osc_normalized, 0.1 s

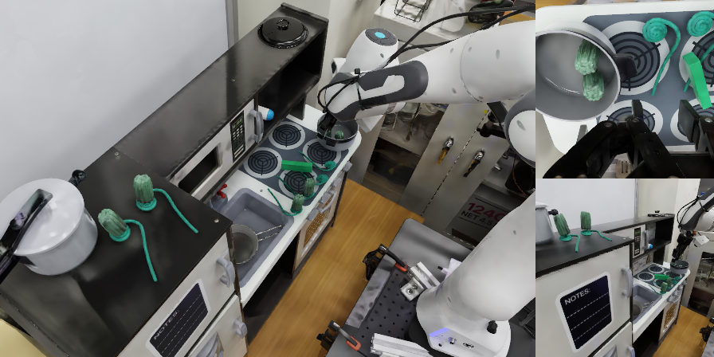R 487 -239 123, 25 1 -97, 9 100 3, 38. Camera 215 506 964, 31 -50 -81, -85 -53 0

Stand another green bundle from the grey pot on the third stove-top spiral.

[-0.012, -0.035, -0.003, 0.001, 0.015, -0.042, 0.13]
